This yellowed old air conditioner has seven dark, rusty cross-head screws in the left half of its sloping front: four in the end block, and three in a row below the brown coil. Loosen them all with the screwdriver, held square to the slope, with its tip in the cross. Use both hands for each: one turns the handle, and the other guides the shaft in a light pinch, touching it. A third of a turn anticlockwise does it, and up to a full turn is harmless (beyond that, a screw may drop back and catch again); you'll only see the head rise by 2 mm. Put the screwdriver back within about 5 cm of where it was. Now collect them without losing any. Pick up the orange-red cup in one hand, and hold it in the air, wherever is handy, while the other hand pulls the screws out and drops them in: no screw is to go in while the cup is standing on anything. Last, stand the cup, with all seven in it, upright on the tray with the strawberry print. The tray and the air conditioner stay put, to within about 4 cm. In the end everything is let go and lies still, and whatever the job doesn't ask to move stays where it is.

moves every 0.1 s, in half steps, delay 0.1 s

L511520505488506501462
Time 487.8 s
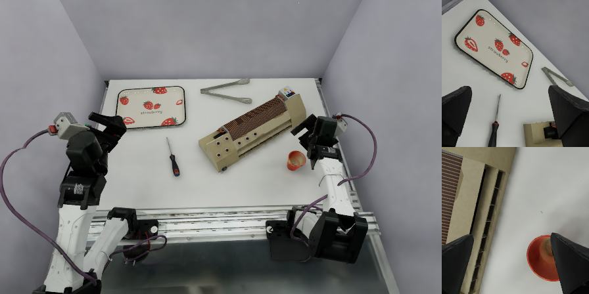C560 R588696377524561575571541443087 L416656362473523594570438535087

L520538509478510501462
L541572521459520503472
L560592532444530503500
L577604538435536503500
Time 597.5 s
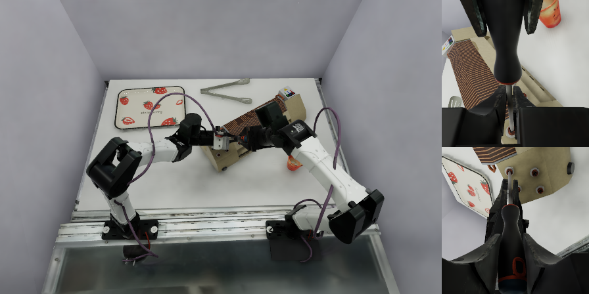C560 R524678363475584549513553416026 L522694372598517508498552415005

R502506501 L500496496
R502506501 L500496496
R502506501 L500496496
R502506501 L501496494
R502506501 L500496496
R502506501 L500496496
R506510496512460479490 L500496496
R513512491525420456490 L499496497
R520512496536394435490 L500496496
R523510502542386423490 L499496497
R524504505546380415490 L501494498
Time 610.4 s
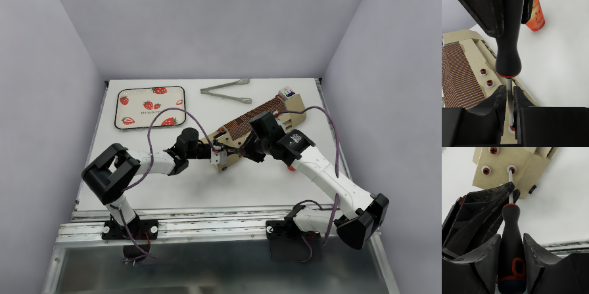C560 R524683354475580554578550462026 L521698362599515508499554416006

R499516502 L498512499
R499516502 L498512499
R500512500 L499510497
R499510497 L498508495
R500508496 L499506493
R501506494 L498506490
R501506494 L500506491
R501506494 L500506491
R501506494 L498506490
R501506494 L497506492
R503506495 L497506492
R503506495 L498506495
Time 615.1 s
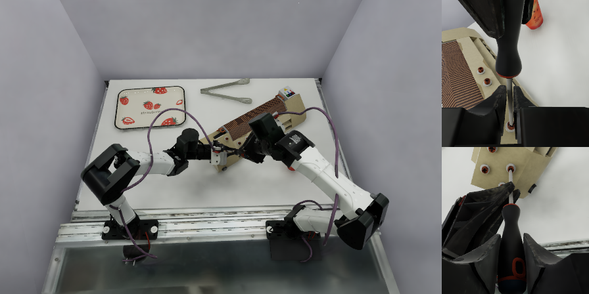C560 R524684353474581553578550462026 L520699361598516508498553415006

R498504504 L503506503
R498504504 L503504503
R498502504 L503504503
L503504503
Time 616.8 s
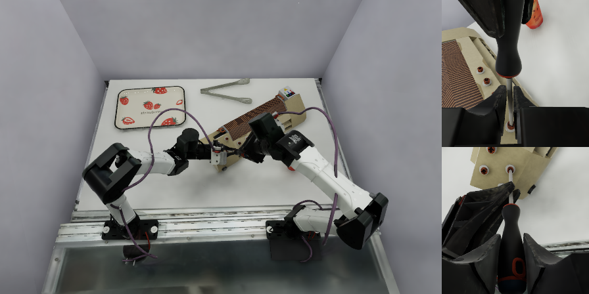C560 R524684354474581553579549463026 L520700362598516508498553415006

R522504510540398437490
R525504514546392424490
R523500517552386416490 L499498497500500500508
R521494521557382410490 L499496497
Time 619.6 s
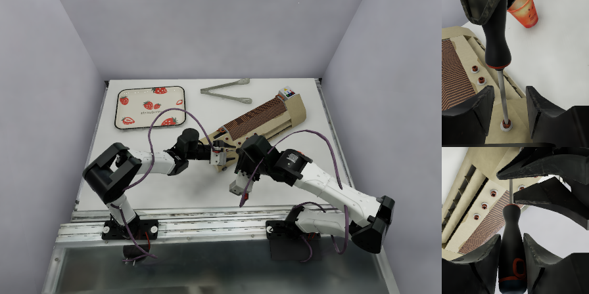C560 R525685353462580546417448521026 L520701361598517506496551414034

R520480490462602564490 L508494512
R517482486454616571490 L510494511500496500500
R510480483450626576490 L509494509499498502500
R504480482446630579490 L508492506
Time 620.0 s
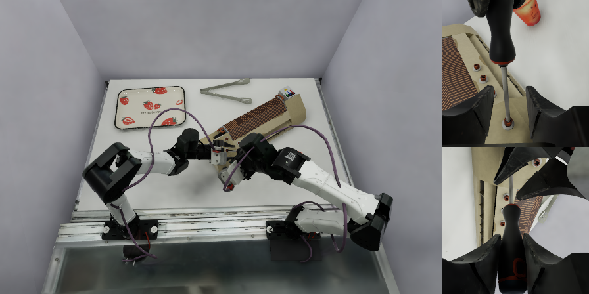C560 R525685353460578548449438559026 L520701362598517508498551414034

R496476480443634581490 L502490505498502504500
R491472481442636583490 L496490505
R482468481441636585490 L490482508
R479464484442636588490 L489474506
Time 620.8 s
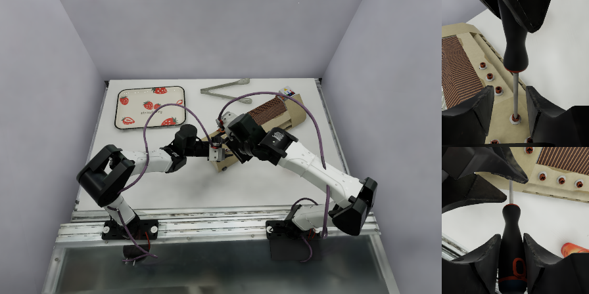C560 R521683354472580554571479567026 L518698363598518508498550414034

R452440504455626598490 L489474510
R452438509460618596490 L489476510
R457440511475586579490 L492478507503504499500
R462440515489558563490 L493480506
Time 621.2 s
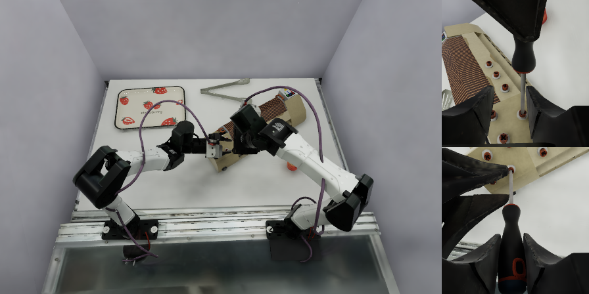C560 R520682355481584551598520505026 L516695365598518508498550414034

R464446516504520539490 L490484502
R467450518513496524490 L486486502
R466452515516488518490 L487490505501502498495
R466454515516490518490 L491494505501500498495
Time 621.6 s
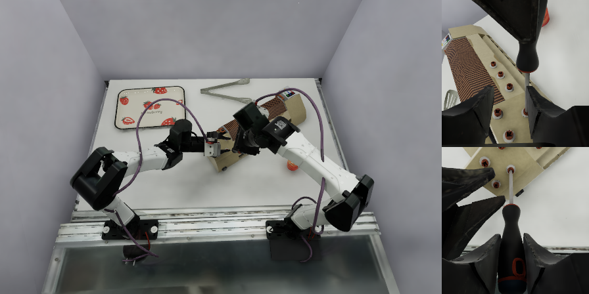C560 R520682356481585550596528489026 L515692365598516508499552414034

R465454513515494520490 L497500503500502500495
R467456514512496521490 L497502501500502500495
R467454514512496521490 L497502501500502500495
R467456514512498521490 L497502501500502500495
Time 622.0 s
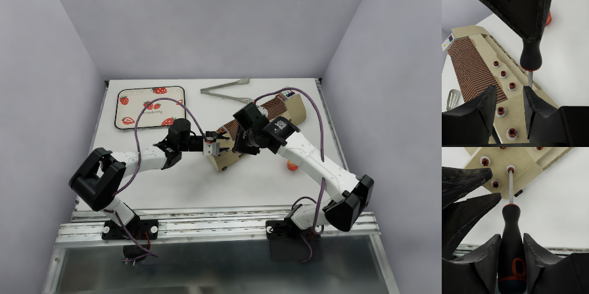C560 R520682356481585550596527492026 L514692366598516509499552415027

R465456513511498523490 L497502501500502500495
R467456514511498523490 L497502501500502500495
R469456514512498521490 L498502499500502500495
R469456514512498521490 L500502500500502500495
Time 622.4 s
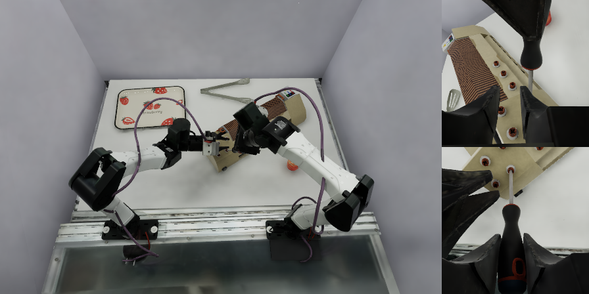C560 R520682356480585550596527492026 L514691366598516508499552415020

R470458513513498519490 L501502498500502500495
R475460511512498517490 L500502500500500500495
R482466509511500514490
R483468508509500513490
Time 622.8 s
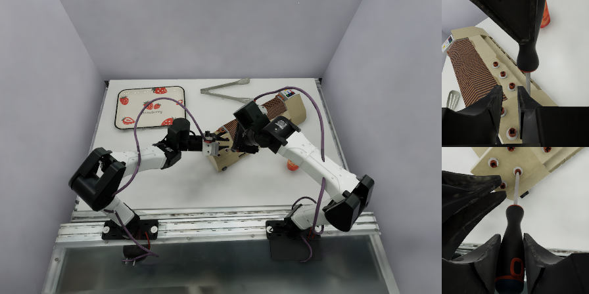C560 R519681356478583550595530493026 L514691365598516507498552415014

R483470508509500513490
R483472508509500513490
R486478507508500510490
R511510501501504494490 L503508495497502503495
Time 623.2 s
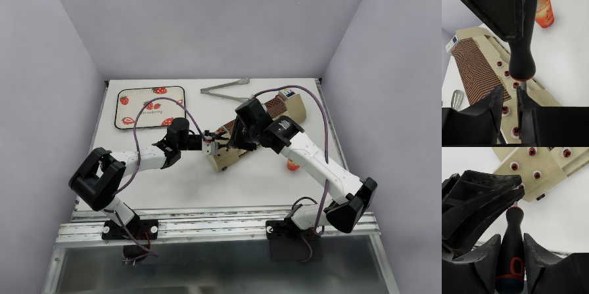C560 R514674357467578554591541497026 L513690367599514510500554416012

R526528501496506485490 L507514485493504506495
R530532503495506482490 L508516484493504506495
R531534499493506481490 L507514485493504506496
R529532498493506481490 L506512487494504504500
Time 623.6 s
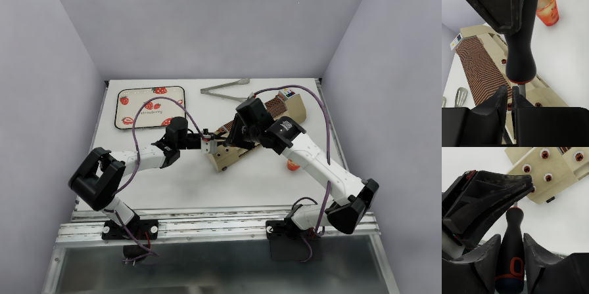C560 R512673357464576555590544498026 L513690368598514510501554416002

R528532497493504481490 L504510491495502502500
R522528499494504484490 L503506495
R520524500495504487490
R514520498496502489490 L500500500500500500508
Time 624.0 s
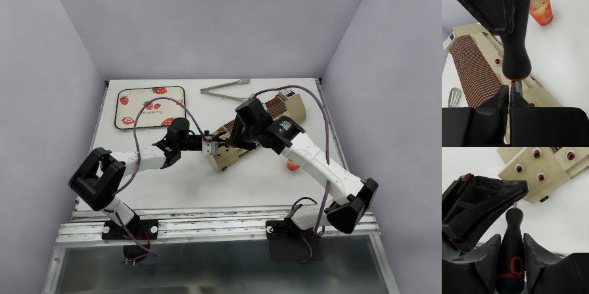C560 R514674358468577555592540496026 L513692366598516509499552415000

R510514493496500494490
R506512492495498496490
R504510491 L501496503
R502508492 L501496503
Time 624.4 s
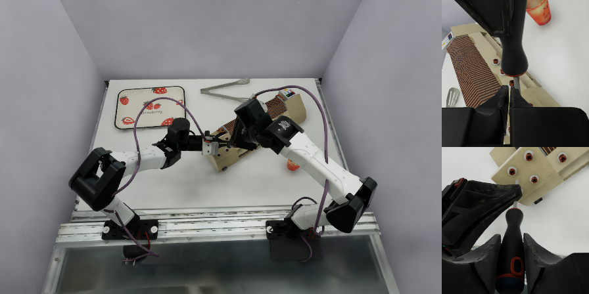C560 R515675358472578555593537495026 L513692366598517508499552414000

R502508492 L500496504
R500508491 L500496504
R500506491 L500496504
R499504493 L500496504
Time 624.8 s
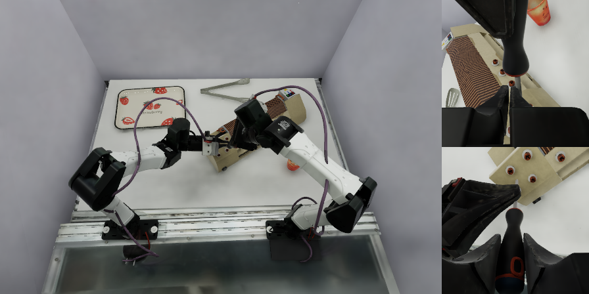C560 R516676358472579555593536495026 L513692366598517508498552414000

R498502495 L500496504
R497500497 L500496504
R497500497 L500496504
L500496504
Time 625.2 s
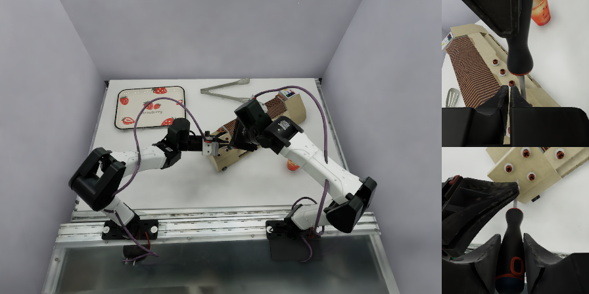C560 R516676357472580554593536495026 L513692366598517508498552414000

L500496504
L500496504
L500496504
L500496504
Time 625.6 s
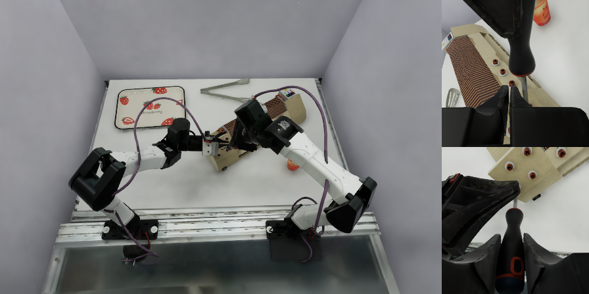C560 R516676357471580553593537495026 L513692366598517508498552414000

L498498504
hold
hold
hold
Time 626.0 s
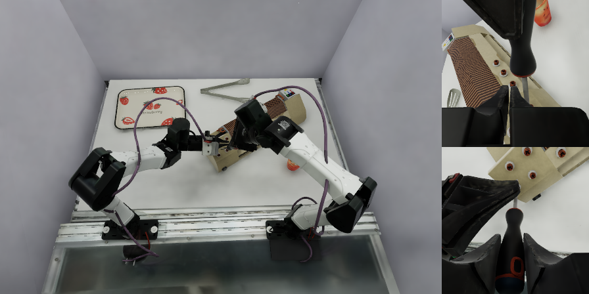C560 R516676357471580553593537495026 L513692366598516508499552415000

hold
R501498498 L488502492497504501500
R503498497 L474504484497510503500
R503496497 L462500482497508501500
R503494497 L450496488497502501500
R502494496 L458494491500498500500
R501492498 L471496491502498501500
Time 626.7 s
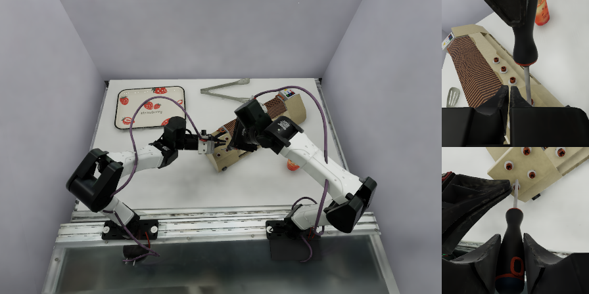C560 R516677357472580553593536495026 L510691366599515507498551414000

R500492500 L483504490
R500492500 L486512491
R500492500 L486510491
R500490500 L486510491
R500492500 L486510491
R499492502 L486510491
R499490502 L487510490
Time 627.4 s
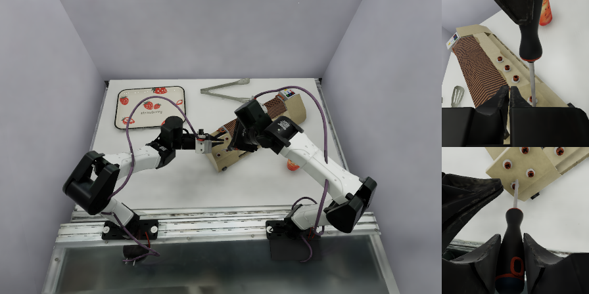C560 R516677356472580553593536495026 L508690366599515508499552415000

R497490501 L491506491
R497490501 L496502494
R497492501
R499492502
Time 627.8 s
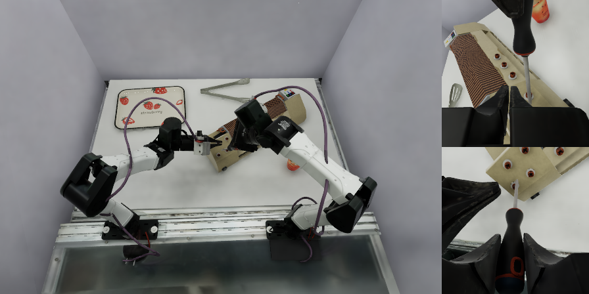C560 R516677356472580553593536495026 L507690365598516508498552415000

R499496502
R499496502
R499496502
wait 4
L501500498500498500536
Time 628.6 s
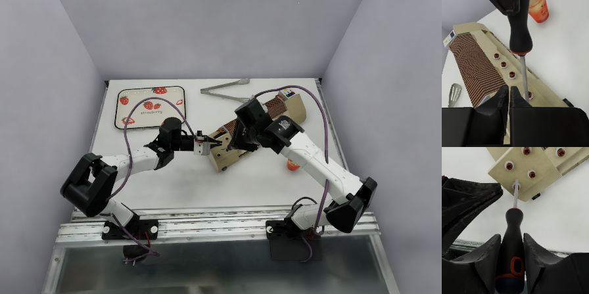C560 R516676357472580553593536495026 L507691365598516508498552415000

L500500496501496498536
L502502492501496498526
L502500490
L504496491
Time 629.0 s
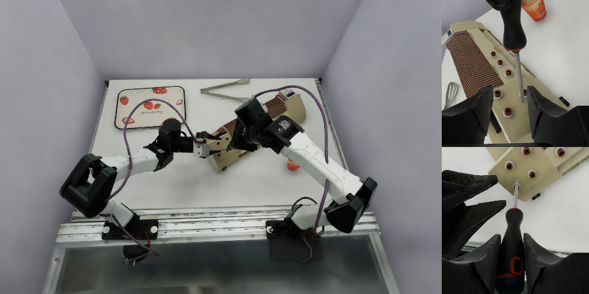C560 R516676357472580553593536495026 L506692364598517508498551414036

L505496489503498497500
L508494493503496497500
L509490500503496497500
L518490508503492497500
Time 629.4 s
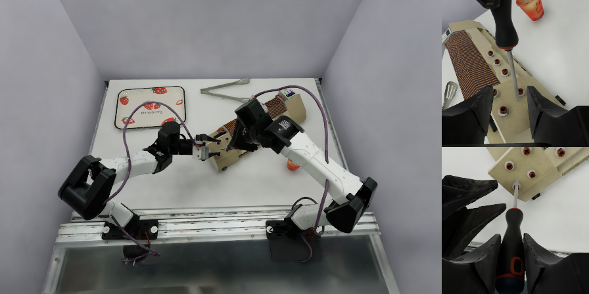C560 R516676357472580553593536495026 L506693362598517508498552414036

L529490513503492497500
L541492512502492496500
L548496516502494496500
L552500517
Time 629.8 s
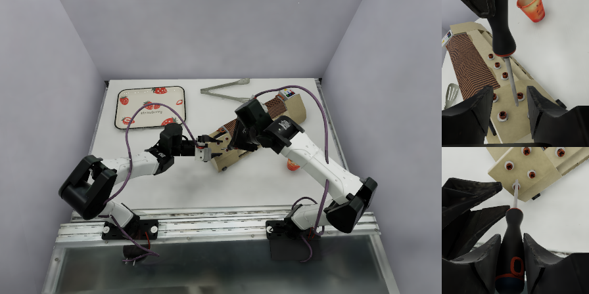C560 R516676357472580553593536495026 L508693361598517509498553415036

L553496518499496497500
L542490513500498496500
L531486510500500496500
L519486511
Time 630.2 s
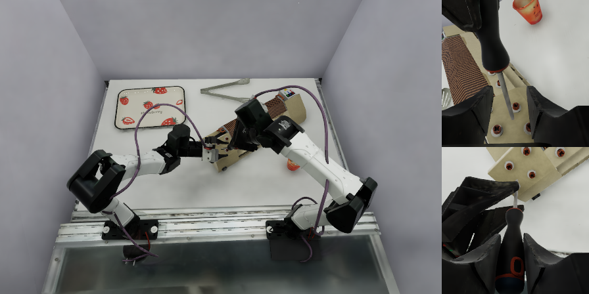C560 R516676357472580553593536495026 L513695361598518508497552414036

L517486510
L517486510
L517486510
L517486510
L517486510
L516488509
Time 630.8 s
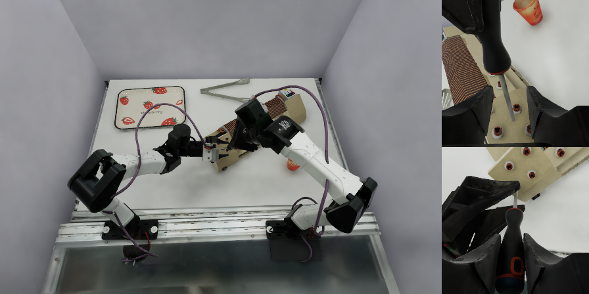C560 R516676357472580553593536495026 L514695362598517507497552414036

L510494507
L505498504
hold
hold
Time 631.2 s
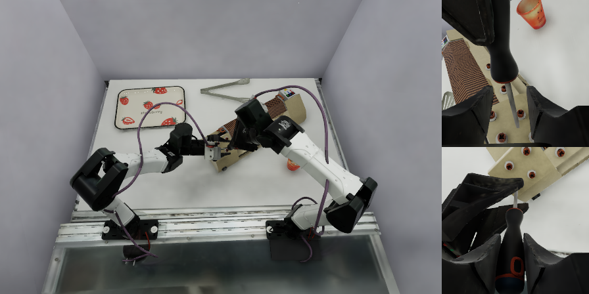C560 R516676357472580553593536495026 L515694363598516508498552414036

hold
hold
L500500500502500501492
L500500500502500501492
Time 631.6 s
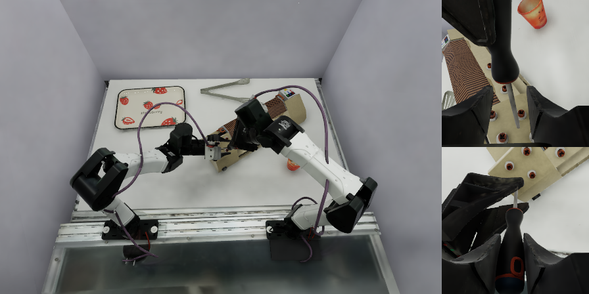C560 R516676357472580553593536495026 L515694363598516508499552414036

L500500500500500500484
L500500500500500500484
L500500500500500500484
L500502500500500500489
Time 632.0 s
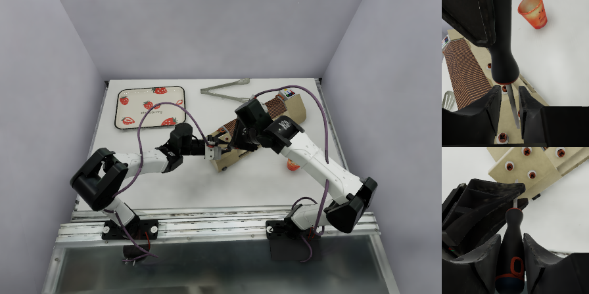C560 R516676357472580553593536495026 L516694363598516508499552415015

L500502500500500500491
R500502496 L498500499500500500494
R502502496 L498502499502500501494
L498502499504502502495
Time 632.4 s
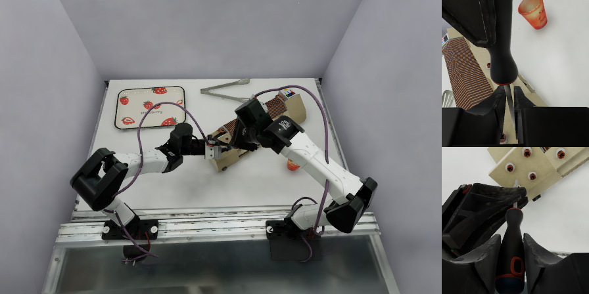C560 R516676357472579554593537495026 L516693363598516509500550414006

hold
R500502496 L499500502
R500502496 L497496505
L498494510
L496492514
R500504500 L497492512
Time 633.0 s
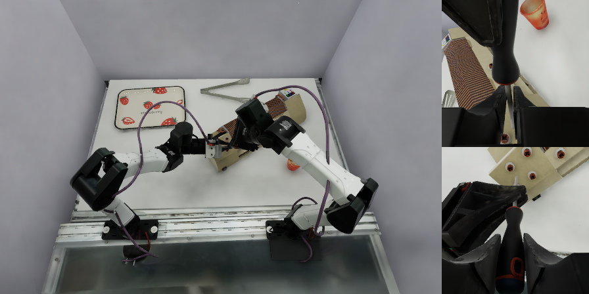C560 R516675357471579554593537495026 L516693364598516509500551414005

R498506499 L497492512
R498506499 L496490514
R498506499 L494488517
R498506499 L493490515
